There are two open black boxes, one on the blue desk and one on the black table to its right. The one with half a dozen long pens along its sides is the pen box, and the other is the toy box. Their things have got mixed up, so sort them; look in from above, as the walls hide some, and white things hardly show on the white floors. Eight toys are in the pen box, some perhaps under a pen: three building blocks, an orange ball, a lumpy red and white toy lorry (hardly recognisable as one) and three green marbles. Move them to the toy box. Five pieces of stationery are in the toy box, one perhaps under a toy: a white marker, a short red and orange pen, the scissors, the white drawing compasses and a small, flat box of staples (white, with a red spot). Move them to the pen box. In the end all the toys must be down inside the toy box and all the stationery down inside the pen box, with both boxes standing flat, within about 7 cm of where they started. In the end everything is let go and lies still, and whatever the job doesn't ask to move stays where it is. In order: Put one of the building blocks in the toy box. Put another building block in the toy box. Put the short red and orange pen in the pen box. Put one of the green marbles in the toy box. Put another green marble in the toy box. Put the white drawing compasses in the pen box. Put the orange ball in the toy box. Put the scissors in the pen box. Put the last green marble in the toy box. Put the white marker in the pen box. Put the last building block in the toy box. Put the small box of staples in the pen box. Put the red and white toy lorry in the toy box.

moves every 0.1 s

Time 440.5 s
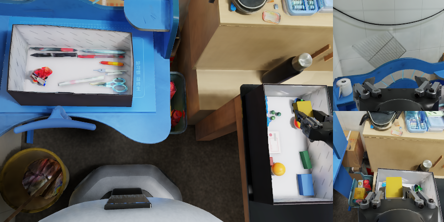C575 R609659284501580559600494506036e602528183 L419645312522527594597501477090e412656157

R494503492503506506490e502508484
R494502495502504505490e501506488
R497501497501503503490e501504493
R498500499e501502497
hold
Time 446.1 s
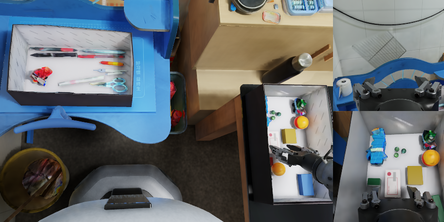C575 R615703266490592538600509504060e620543235 L419645312522527594597501477090e412656157

R496501497
hold
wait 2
R501506500
R501512501
R501514501
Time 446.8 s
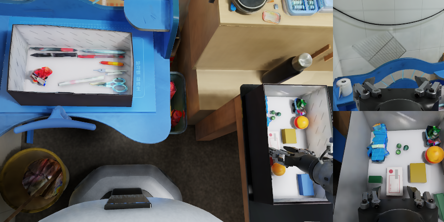C575 R614706266489592537599510504060e621546236 L419645312522527594597501477090e412656157

R502510501
R502506501
R501503501500500500460
R501501500500500500460
R501500500500500500460
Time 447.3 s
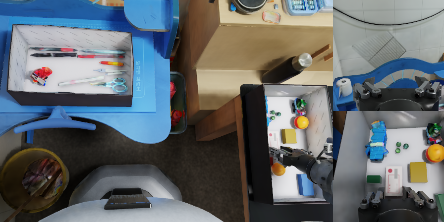C575 R614708266489592537599510504039e623548236 L419645312522527594597501477090e412656157

R501500500500500500462
R501500500500500500462
R501500500500500500462
R500493500
R500485500
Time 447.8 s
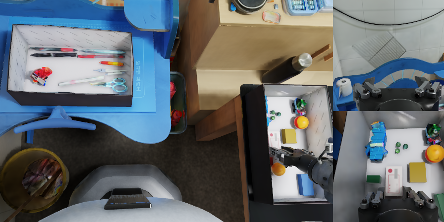C575 R615706266489592537599510505039e621546236 L419645312522527594597501477090e412656157

R499469501
R498457501
R497447502
R496443502
R493442505
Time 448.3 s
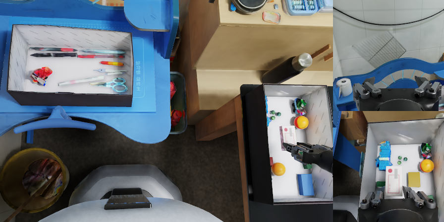C575 R614682267489592537599510505039e601526232 L419645312522527594597501477090e412656157

R490442508
R486454511
R485465512
R488482507
R496494503
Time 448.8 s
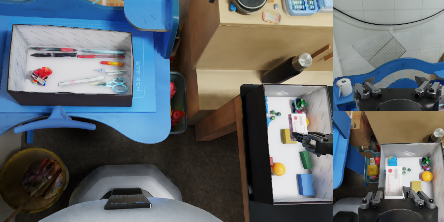C575 R609665271490592537599509505039e581514224 L419645312522527594597501477090e412656157

R498500500
R498500500
hold
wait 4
R499500502500499500490e499500501
R498501505499497499490e499500504
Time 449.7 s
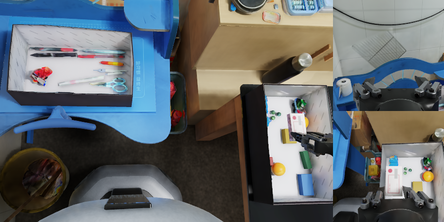C575 R608665271489592537599510505039e581514224 L419645312522527594597501477090e412656157

R497501510498494498490e498501508
R497501516497490496490e497501512
R495502521496487496490e496502516
R491503526496485495490e496503519
R486504531496483495490e495504521
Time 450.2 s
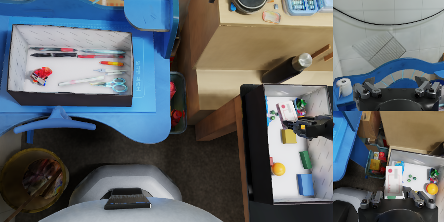C575 R603666280488595529597505525039e579515231 L419645312522527594597501477090e412656157

R480505536496481495490e495505524
R474505539496479495490e495506526
R467506542496478495490e494507527
R459508544497477495490e494509528
R450508545498476496490e494510529
